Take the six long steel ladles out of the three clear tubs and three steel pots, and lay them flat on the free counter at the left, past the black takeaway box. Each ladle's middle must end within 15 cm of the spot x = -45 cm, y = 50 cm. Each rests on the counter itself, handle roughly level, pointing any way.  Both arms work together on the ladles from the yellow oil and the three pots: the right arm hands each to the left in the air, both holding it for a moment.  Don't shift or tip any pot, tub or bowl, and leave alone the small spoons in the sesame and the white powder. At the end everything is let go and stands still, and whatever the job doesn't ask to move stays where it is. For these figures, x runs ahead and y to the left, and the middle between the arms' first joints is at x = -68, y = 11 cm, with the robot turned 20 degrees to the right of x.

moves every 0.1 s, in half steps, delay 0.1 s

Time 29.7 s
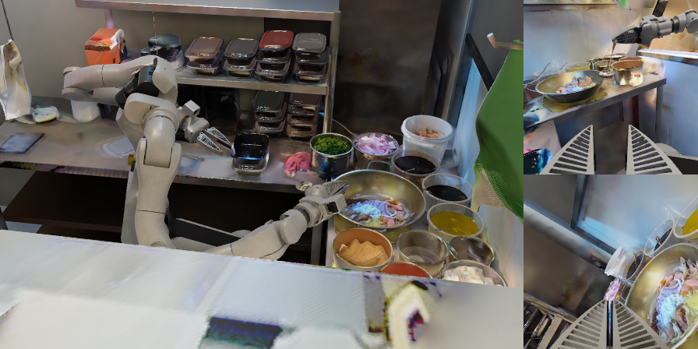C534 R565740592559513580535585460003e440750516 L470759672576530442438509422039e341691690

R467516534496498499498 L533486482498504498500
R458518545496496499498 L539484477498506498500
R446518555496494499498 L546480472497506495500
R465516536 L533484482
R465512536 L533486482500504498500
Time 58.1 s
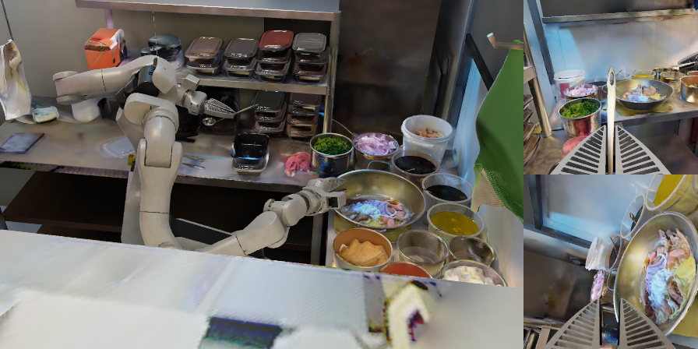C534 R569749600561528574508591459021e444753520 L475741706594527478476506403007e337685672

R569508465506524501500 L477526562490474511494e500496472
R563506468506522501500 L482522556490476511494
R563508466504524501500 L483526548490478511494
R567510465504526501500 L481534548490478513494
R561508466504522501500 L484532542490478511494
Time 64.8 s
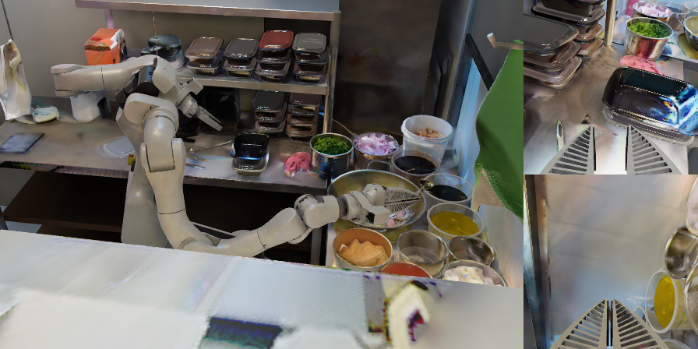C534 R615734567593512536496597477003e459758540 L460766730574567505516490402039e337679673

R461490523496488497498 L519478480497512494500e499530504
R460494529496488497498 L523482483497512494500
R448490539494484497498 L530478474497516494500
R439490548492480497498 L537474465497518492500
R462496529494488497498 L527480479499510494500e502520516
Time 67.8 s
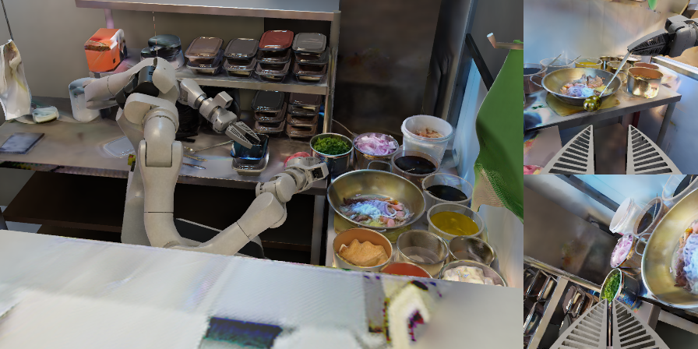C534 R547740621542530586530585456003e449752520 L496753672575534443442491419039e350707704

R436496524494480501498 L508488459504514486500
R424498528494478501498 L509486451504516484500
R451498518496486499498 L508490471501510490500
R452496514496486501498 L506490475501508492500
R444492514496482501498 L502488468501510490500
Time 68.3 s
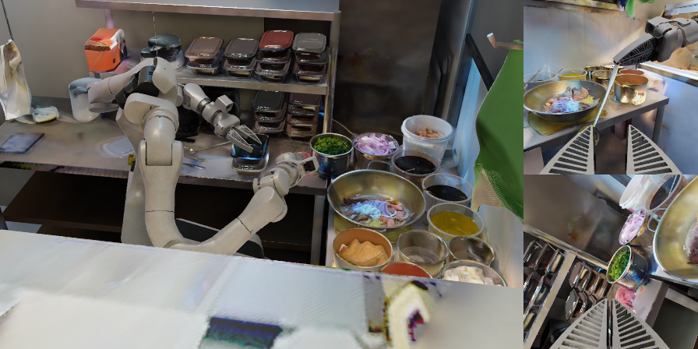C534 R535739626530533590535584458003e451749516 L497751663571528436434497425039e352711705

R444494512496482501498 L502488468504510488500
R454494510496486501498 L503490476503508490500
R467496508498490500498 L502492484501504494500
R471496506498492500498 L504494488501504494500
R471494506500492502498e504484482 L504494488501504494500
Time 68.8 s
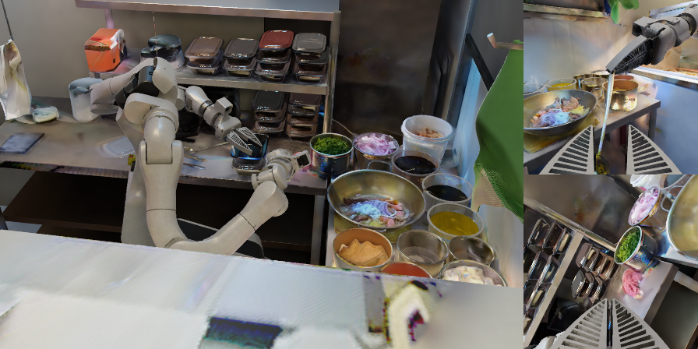C534 R525738629520536591539583459003e453746513 L497749656569524431429502430039e354713707

R475494507500492502498e504482482 L501496490
R479494505500494500498 L501496492503504496500
R483494504500494500498 L501496494
R481494504 L503496494
R481494504500496502498 L503496494501502496500
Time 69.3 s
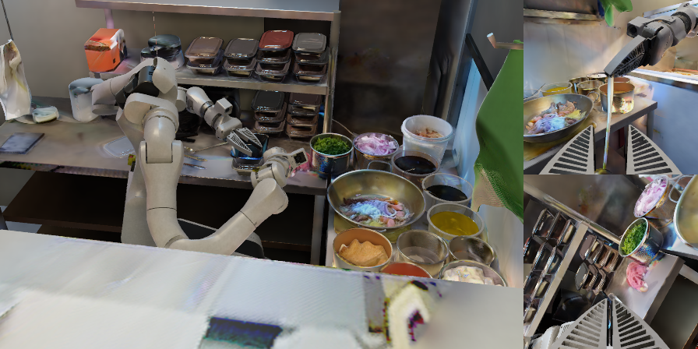C534 R521737630516536592540583461003e454743510 L497749653567523430427504432039e355714707

R481494504500494502498 L503494492
R488498500 L503496496
R492498501
R492498501
R492498501
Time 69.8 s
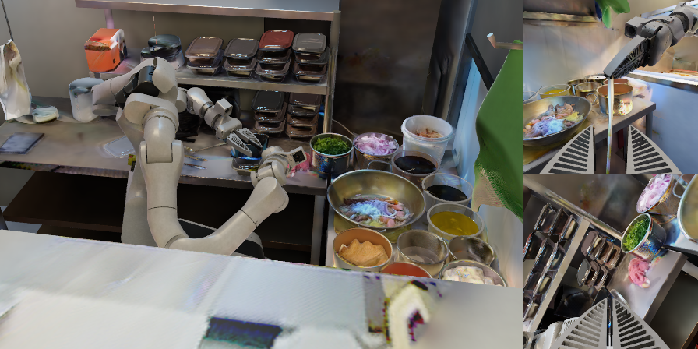C534 R519737630513537592540583461003e455742510 L497748652567522429426505433039e355715707

R494498501
R494498501
R494500499
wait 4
L510512485495502495500
L520524472487502490500
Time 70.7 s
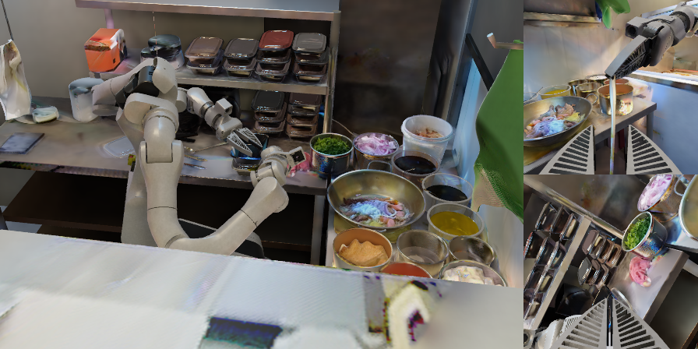C534 R518737630512536592540583462003e455742510 L497748651567521429426506433039e356716707

L518516488491500491500
L519510493495498493500
L518512484495500495500
L520512487495500495500
L517510490495500495500
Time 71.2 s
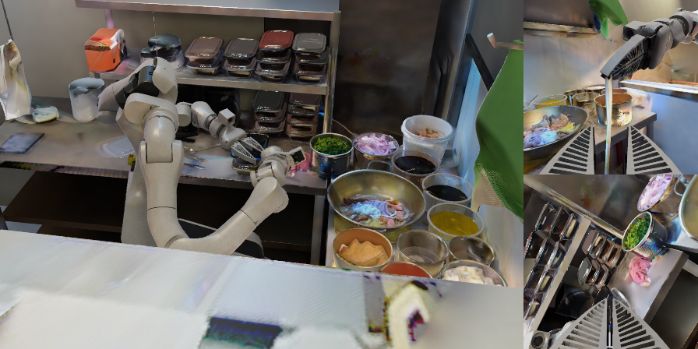C534 R518737630512536592540583462003e454742510 L501752646567512427426505433039e360724706

L513508494
L511506495
L509504495
L509504495
L509506493
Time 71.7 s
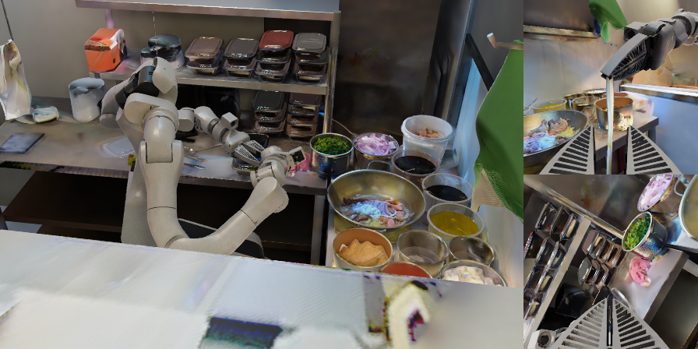C534 R518736630512536592540583462003e454742510 L504753643567509426426506433039e363728706

L507506493
L507504495
L505502497500500500461
L500502500500500500461
L500504502500498502481
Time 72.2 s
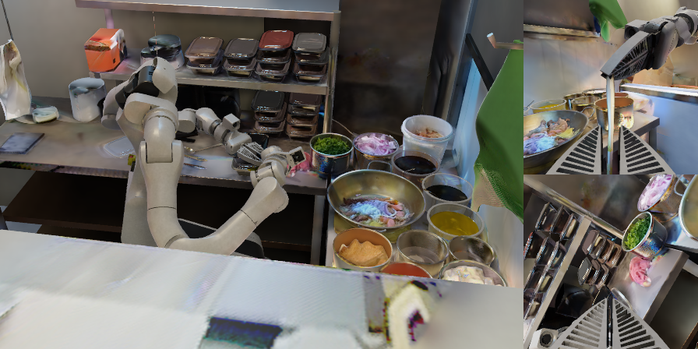C534 R518736630512536592540583462003e454742510 L506754642567509426426506433013e365729706

L500504502500498502494
L500502502500500500494
L500502502500500500494
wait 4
R500500500500500500530
R500500500500500500530
R500500500500500500521
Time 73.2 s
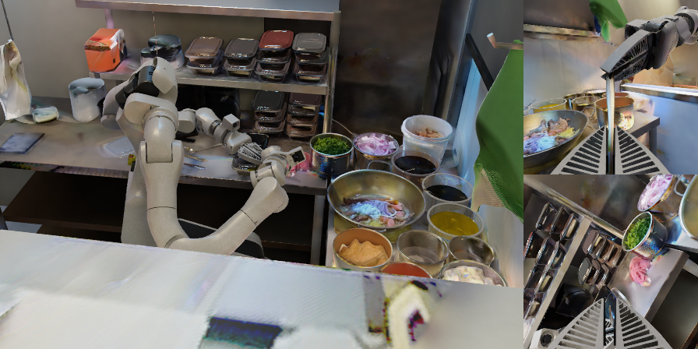C534 R518736630512536592541583462020e454742509 L506754642567509427426506433007e364729706

hold
hold
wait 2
R499492480
R498484457
R515490450498506502500 L481506507497498506494
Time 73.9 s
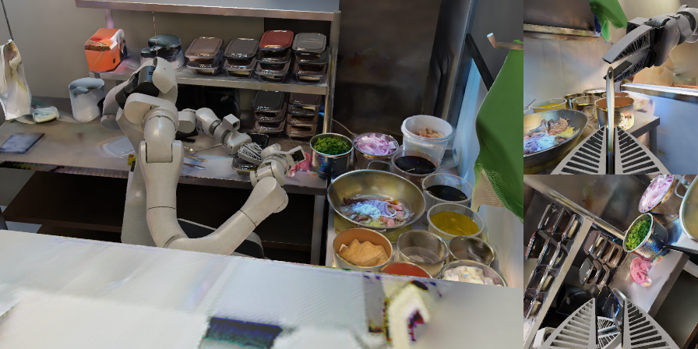C534 R518735629512536592541583462031e454742509 L506754642567509427426506433007e364729706

R531496450495510503500 L462512515492496511494
R555508469493516505500e501472476 L445516519490494515494
R570518487493518505500e510476483 L439516520490494517494
R567518495495518505500 L443514516492496515494
R573514498496518501500 L443516516494496515494
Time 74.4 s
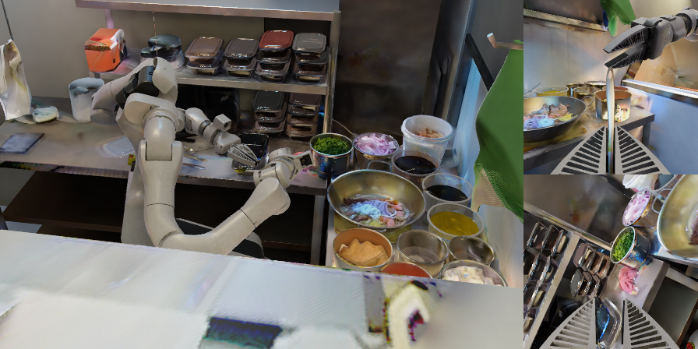C534 R526734620519539590535583456031e454736504 L497757646569511429429496430007e356722702

R579518501496520501500 L441516520494496515494
R583516499496522501500 L437516520496496516494
R553508497498514502500 L462508511497498510494
R553508499498514500500 L460508511499498510494
R568516501498518502500 L449512517498496512494
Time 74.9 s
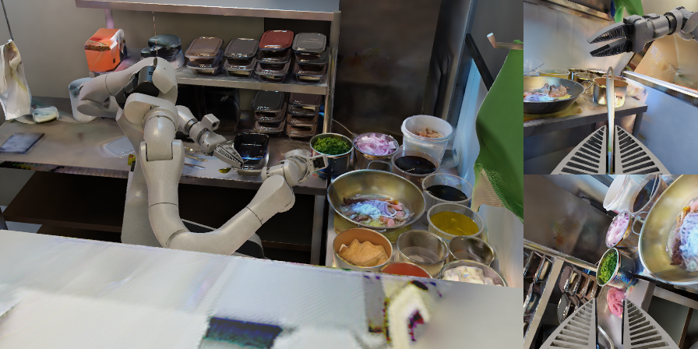C534 R542737620531542585526583450031e457736505 L484762651570518431432485428007e348710698

R581516501498522500500 L437516520498496514494
R555504499498514498500 L462508513499498510494
R552506501498514500500 L462510515501498510494
R568516501498518500500 L449514519502498512494
R581514501500522500500 L440516522504496515494e486434488
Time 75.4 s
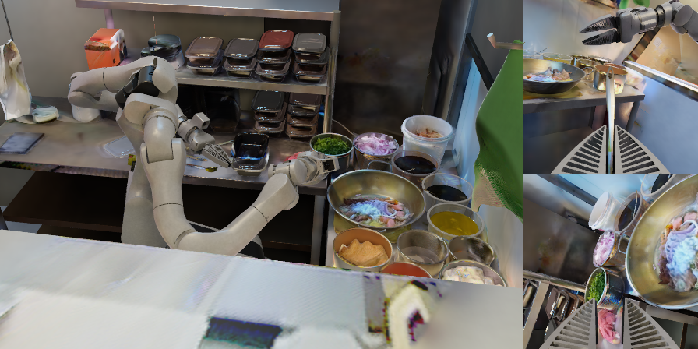C534 R557742621542544579517582446031e461739509 L471765655569526432436478426007e343698694

R551504499500514500500 L464508513501498508494e493456495
R553506499500514498500 L462510515503498508494
R569516499498520498500 L452514524504496513494
R576518502498522500500e523512527 L442520528506494515494
R550504503500514498500e516502512 L464510515503498508494
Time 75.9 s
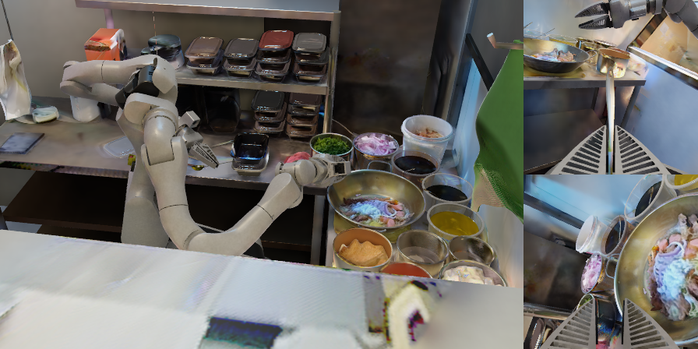C534 R571746622554544572508582443031e465743515 L459769661568535436441475424007e340686691

R553504497501514496500 L465512519505498509494
R567516499498520498500 L454518530508494513494e489472460
R576516502500522498500 L443522535510494515494e489468450
R548502503500514498500 L467512520505496509494
R548506501500514498500 L471514522505494509494
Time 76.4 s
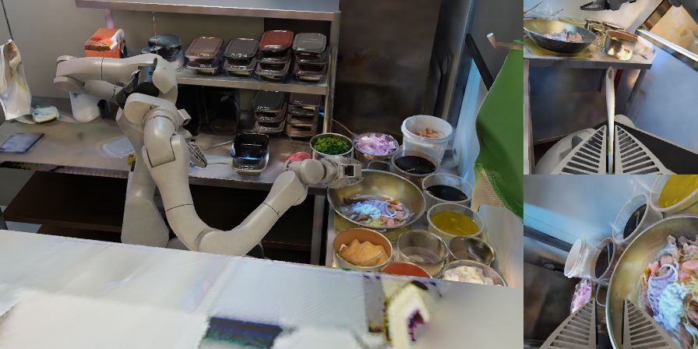C534 R585750622564544563501582442031e469746522 L449773667566545441446474420007e339678684

R565516499499520496500e518510533 L459522535509492511494
R575520500499524496500e523512541 L448526543512490516494
R549504499500516498500 L468514526507494509494e495494463
R550504501500514498500 L472514528507494509494e496502459
R565516499499520496500 L470518542509490509494
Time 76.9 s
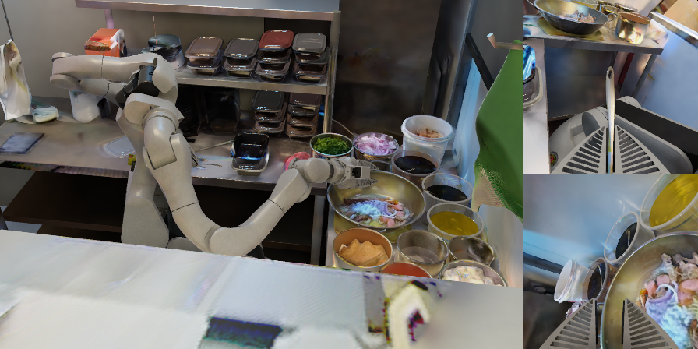C534 R597753623572543554495581442031e472748528 L440777674565554447452475416007e338673678

R573520500499524496500 L463522547511488512494
R546508502498514498500 L474516531507492509494
R546506502499514496500 L475516533507490509494
R563514499497520495500 L469522546509486511494e500498468
R572520504499522496500 L462524555511484512494e499500464
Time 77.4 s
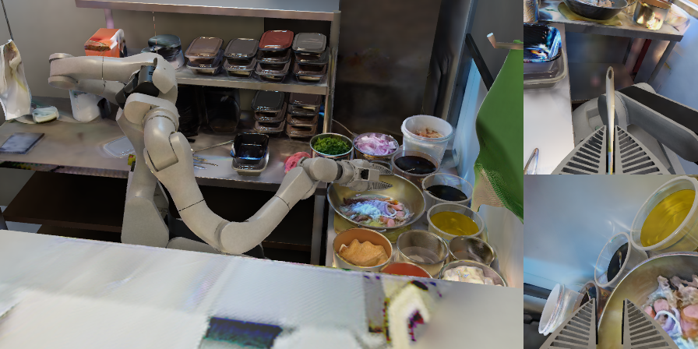C534 R612759622582542540487580442031e476750540 L433782684564564458462478410007e338671672

R546504502501514496500 L479514533505490507494
R542504504499514496500 L483514532505490507494
R550510501497516495500 L483516538507488507494
R550510505499516496500 L479516537507488507494
R542502502499512496500 L482514532505490507494
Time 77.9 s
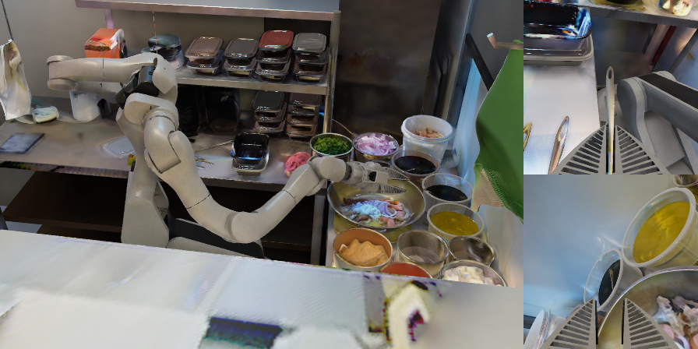C534 R625764621587540527481580443031e480750552 L428785694564570469473482405007e338670667

R530500504498508498500 L487510522503494505494e500510484
R526498504498508498500 L489508519503494505494e498514482
R522500503499506496500 L494508517504494503494
R520498503499506496500 L496506514
R516500500498506498500 L496504512502496502494
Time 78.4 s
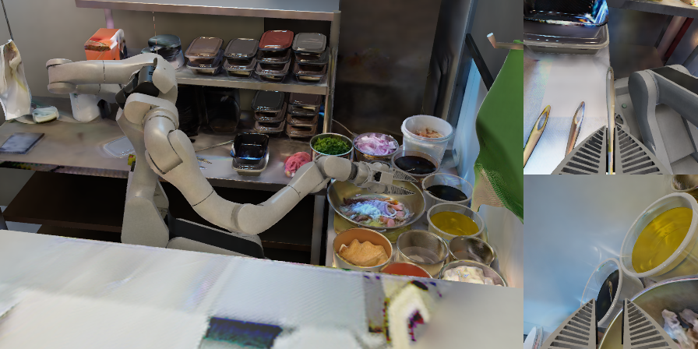C534 R632766621590539520478579444031e483748559 L425788699563574475479485403007e338671663

R514496504 L496504512
R514496504498504498500 L497504510502498502494
R514496502 L497504510502498502494
R514496504498504498500 L495504509502496502494
R510496501 L497504508e499508490
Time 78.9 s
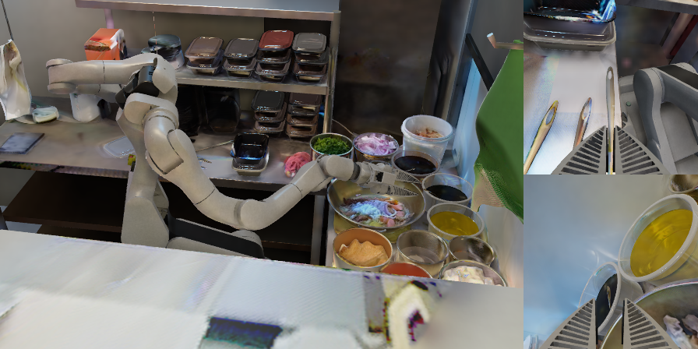C534 R634767621590539517476579444031e484747563 L424789702562575477482486403007e338671663

R505494505 L498502502
R504494503
R504492503
R502492502
R502494502
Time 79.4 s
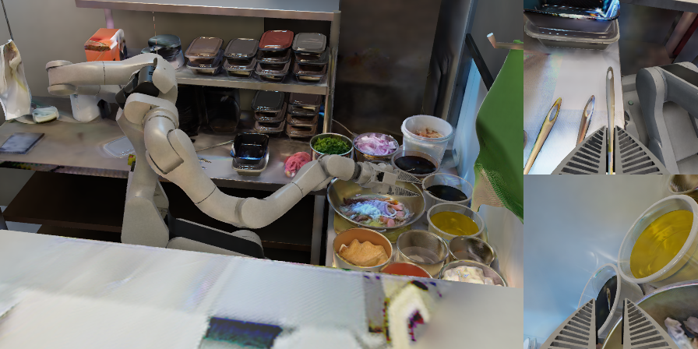C534 R635767621591539516476579444031e485746564 L424789703562575479483486402007e338672662

R502496502
hold
hold
hold
hold
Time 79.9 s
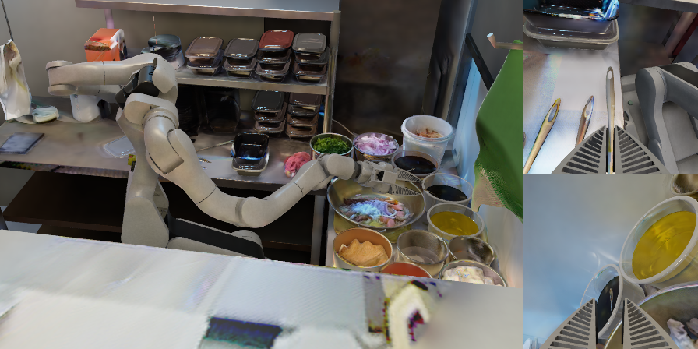C534 R636766622591538516476579444031e486746565 L424789703562575478483486402007e338673662

R518508502 L500514500
R535516507 L500526502
R543520510 L502534502
R544522514500500500500 L502538502
R535516513 L504528501
R523510511 L504518501
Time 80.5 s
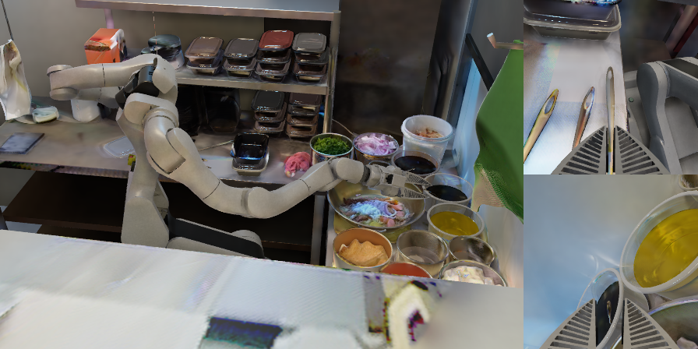C534 R644770622592537515477579443031e489742570 L423795703562576478483486402007e337677664

R511504508 L502508500
R501504506
R497504506502500500469 L502502500500502498516
R497504504502500502469 L502502500500502498516
R498506502502500502488 L500500500500500500514
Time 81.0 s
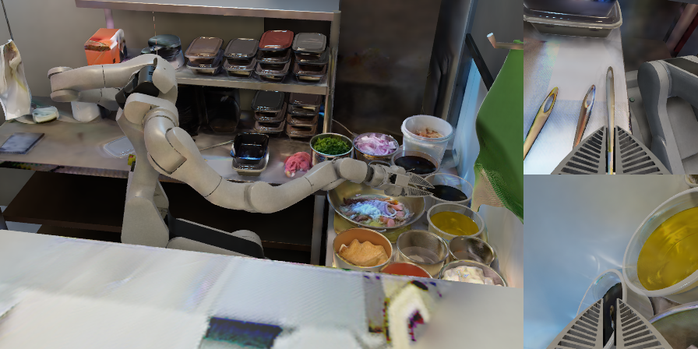C534 R647770623592537514477579443012e491739574 L424798703562575478483486402007e337679664

R498506502
hold
hold
hold
hold
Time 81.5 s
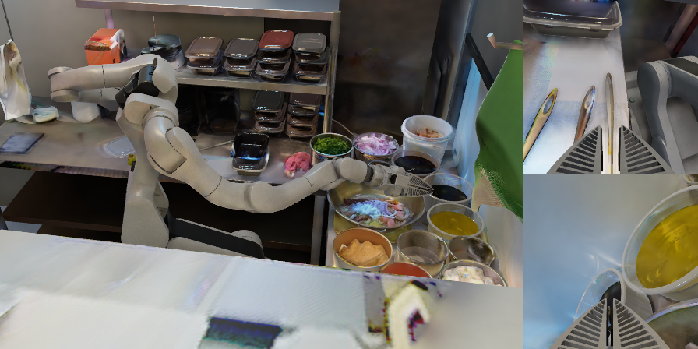C534 R647771623592538515477579444004e491739573 L424798703562575478482486403020e337679664

hold
R496478487506500497497 L498488500
R491456475513500492497 L496474501
R489444462515502490497 L498466502
R488446456515504490497 L500466498
R488442454517504490497 L503466496498502498500
R492468469511504493497e480518487 L500478498
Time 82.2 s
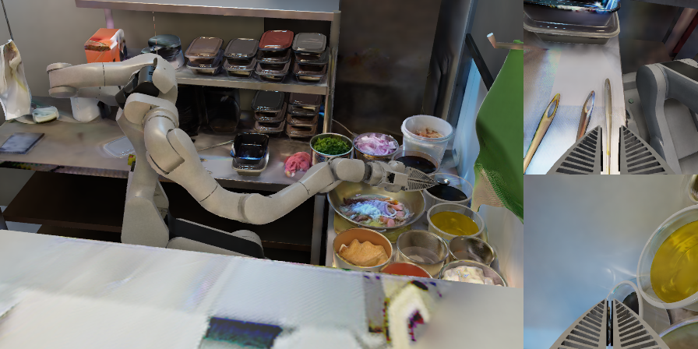C534 R645759619594530518482586452003e488743566 L423792703562575478483486402020e338675663

R487464474509500493497e478520487 L509478493499502496500
R476450481513496492497 L518470488499504494500
R475440474514496490497 L520468487497504494500
R463448487511490491497 L529472480497506492519
R454450500509486493497 L536476473495508489519
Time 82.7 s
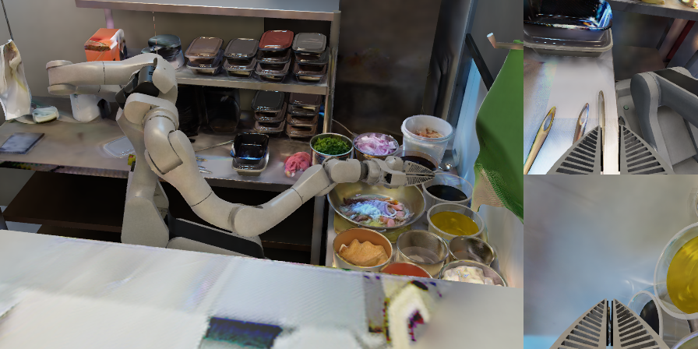C534 R641746612595521522488592463003e483748560 L425786701564573476480485403020e338672662

R451454503505484493497 L540476471495508489511
R444462509503482494497 L543478469496510487500
R440468514501478496497 L545480468494510485500
R437470516501478496497 L547480468494510485500e496512526
R461482507500486498497e481508477 L531486480497506492500e499502522
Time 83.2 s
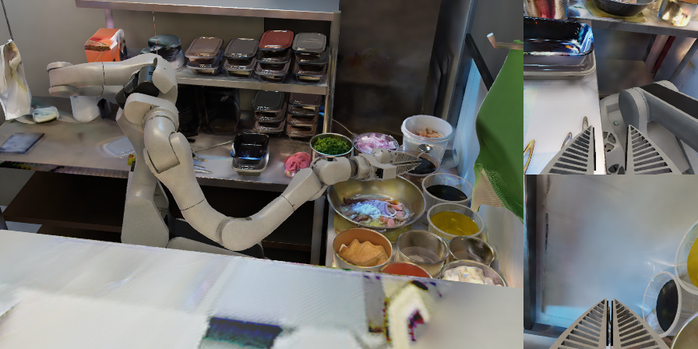C534 R627734616591514540499595468003e477752548 L435781693568565467471483406038e338675665

R456490510498486498497 L529484480497508492500
R438490522498480500497 L536480473496510487500
R430488523496476499497 L545476468496512485500
R456494510496486497497 L531482478497508490500
R454502510496486499497 L531480478498508488500
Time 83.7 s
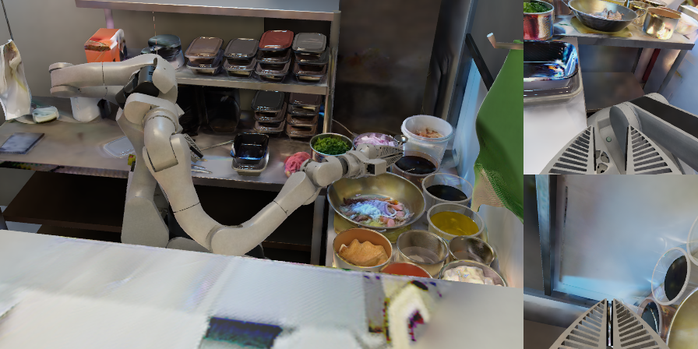C534 R614729620583514554506594468003e472752540 L442778687570559460463483409038e337677669

R439502516496482501497 L538476473498510486500
R429502519494478499497 L543474469496510485500e500514526
R454506512494486499497 L529480478497508490500e501506524
R454510510494486501497 L527480479499508490500
R439510516494482501497 L534474474498510486500
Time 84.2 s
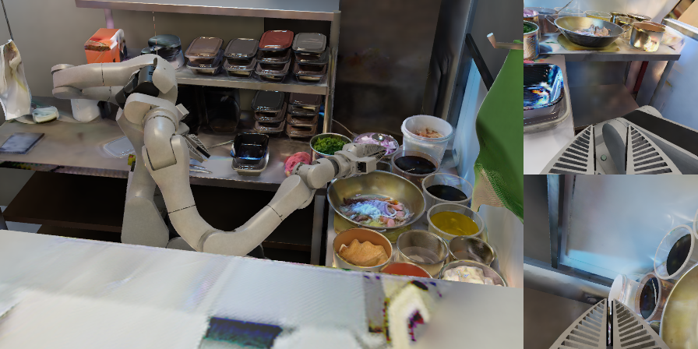C534 R602730624575515564510593466003e469751533 L449774682572552455456484412038e337680673

R429516517490480501497 L540470471498512484500
R454512510494486501497 L529478480500508488500
R455514508494486501497 L529476480499508490500
R440516512492482501497e486496482 L536472475498510488500e504512533
R429518515490480501497e487496480 L540470471498512486500e506514541
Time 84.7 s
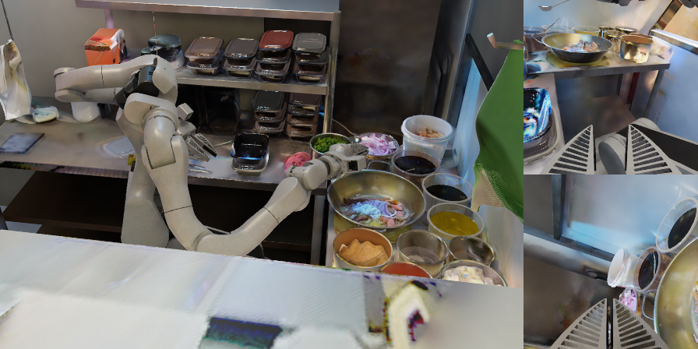C534 R586732629563520575515592463003e467749526 L456769676573545448447488416038e337685677

R452516510494488501497 L527478479499508490500
R453516508494488501497 L529478482499508490500
R438518510492482501497 L537472477500510488500
R430520511490480501497 L544468474500510486500
R455512506494488501497 L531476482499506490500e508508531
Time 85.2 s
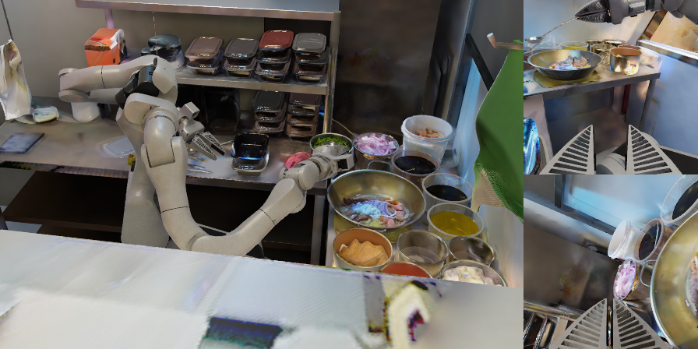C534 R571736632551526582520589460003e464748521 L464764670572538442440493421038e339689684

R453512506494488501497 L531478482499506492500e509508538
R439514506492484501497 L534476476499510490500
R426518506490480501497 L542472473498510488500
R453514502492488501497 L531478482497506492500
R453510502494488501497 L531478482499506492500e513512536
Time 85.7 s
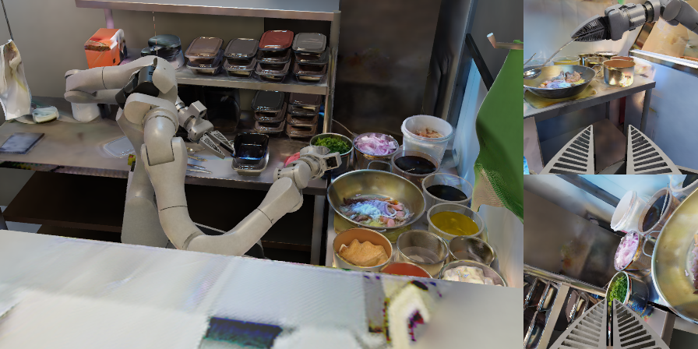C534 R556739634539531587525587458003e463744516 L472759665571532437434497425038e341694691

R437510501494484501497 L539476479499508492500e518516543
R425512504492480501497 L542472473499510490500
R451508503494486499497 L531480482499506492500
R454504500494486499497 L531480482499506494500
R437500500496484499497 L539478479499506494500
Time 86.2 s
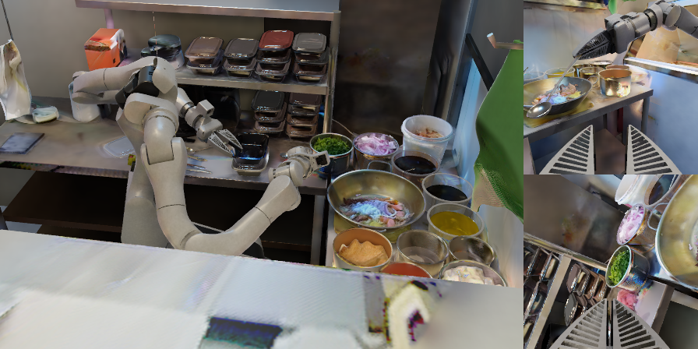C534 R543741635528536589529585457003e463742512 L479755661569528434431501428038e345698698

R427500500494482499497 L546474476497508492500
R449504501496486501497 L530482484497506494500
R454502498496488499497 L528484488499504494500
R448498497496486499497 L530486486499504494500
R444496498496486499497 L530484486499504496500
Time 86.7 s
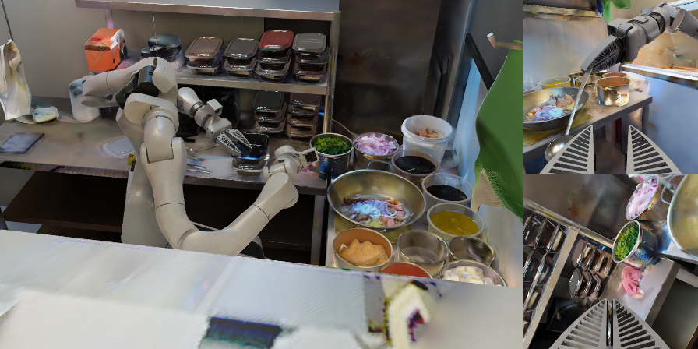C534 R528741635515539591535584458003e462738509 L488751656567524430427504432038e350705705

R456498498496488499497 L524486489499504496500
R470498498498492500497 L517490492
R478498497498494500497 L515490494
R478496499498494500497 L513492496
R480496499 L511490493498502498500
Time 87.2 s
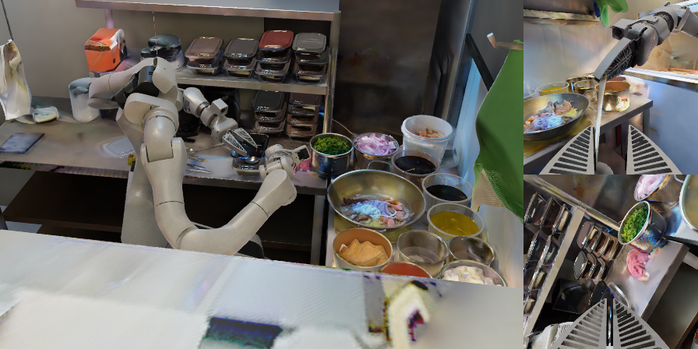C534 R518740635507541591538583460003e462736506 L493750654566523428426505433038e354709709

R484496498500496500497 L511490493
R488500498 L511492495
R488500498498496500497 L508494497498502498500
R488500498 L506494497
R488500498 L508494497
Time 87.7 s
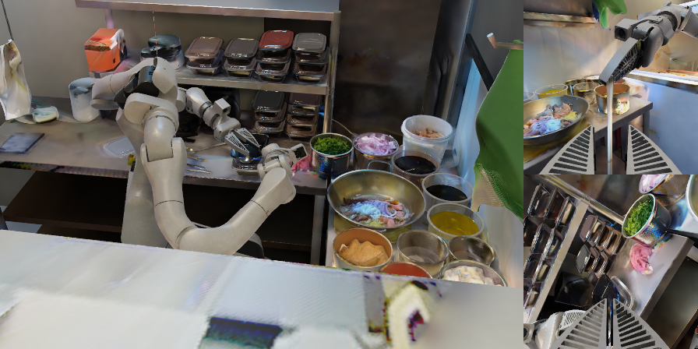C534 R515739635504541591539583461003e462735505 L495749653565522427425505434038e356710710

R490500499500498500497 L506492497
R496502499 L504494499
L502496498
L502496498
L502494498
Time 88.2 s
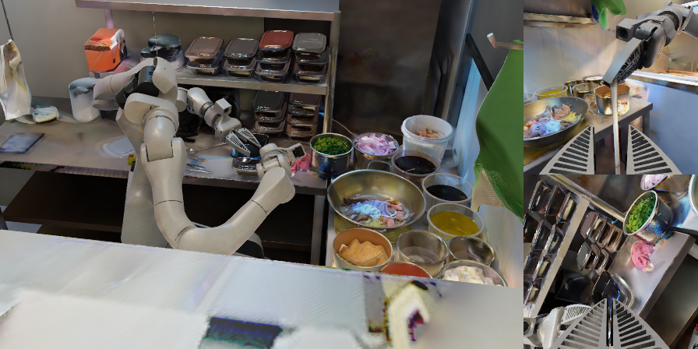C534 R513739635503542591540583461003e462734505 L495749653565521427425505434038e357711711

L502496500
hold
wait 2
L506502487498498498500
L512506473
L509502481
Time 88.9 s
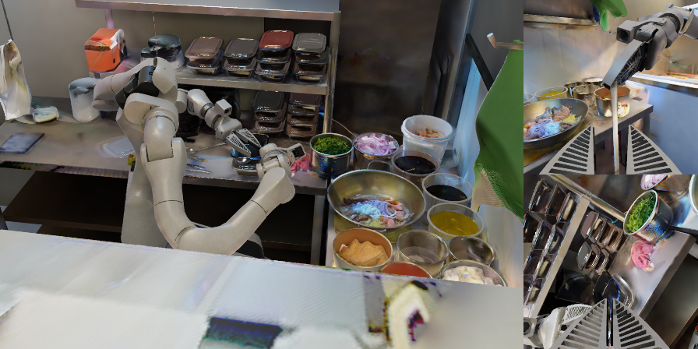C534 R513739635502542591540583461003e462734505 L496748652566520427425505434038e357712711

L508502485
L511506481500500498500
L511506481
L510504487
L508504489
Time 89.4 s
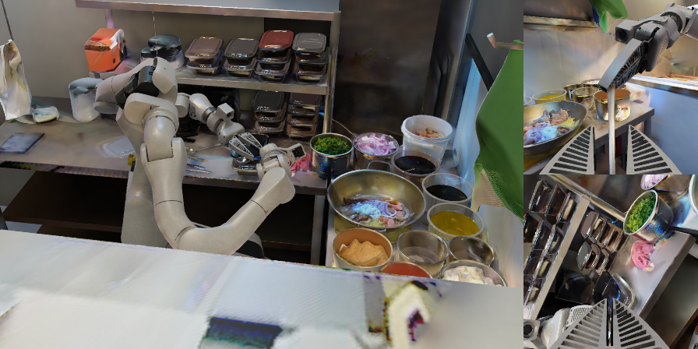C534 R513739635502542591540583461003e462734505 L499749646566518427426505433038e359715711

L507504491
L507504491
L507504491
L507504491
L505504493
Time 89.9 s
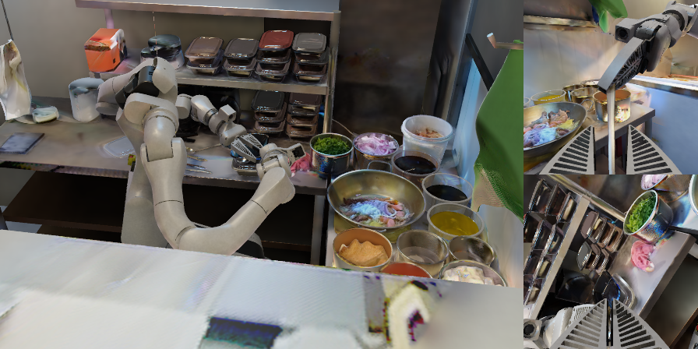C534 R513739635502542591540583461003e462734505 L501750644566518427426505433038e360716712

L503504496500500500461
L500502500500500500461
L500502502502500500481
L500504500502500500493
L500504500502500500494
